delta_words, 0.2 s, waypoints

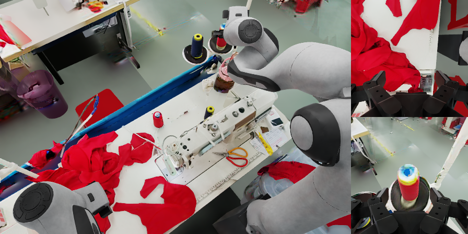R 218 677 781, -1 67 74, 100 0 1, 70. L -246 740 49, 1 100 -3, 58 -3 -82, 85. Camera 1037, 0 88 48, 100 0 0

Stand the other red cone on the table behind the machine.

R down 22 away 32 tipaway 1 close 1
